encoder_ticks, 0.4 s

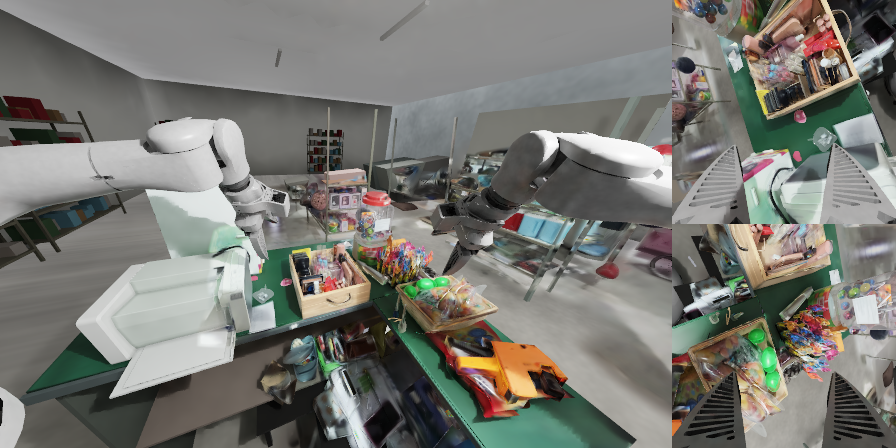R joints 51 -83 -83 -144 -2 -61 78, 540 -280 269, 53 0 -85, 85 0 53, 119. L joints -52 73 85 -139 3 66 -78, 570 244 269, 53 0 -85, -85 0 -53, 119. Base. Camera 53 24 566, 91 2 -41, 4 -100 4
2633,1099,1105,407,2028,1359,2934,119,1454,2874,3019,472,2084,2798,1165,119,0,0,2048

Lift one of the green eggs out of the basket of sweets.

2633,1099,1105,407,2028,1359,2934,119,1454,2874,3019,472,2084,2798,1165,119,18,1,2047
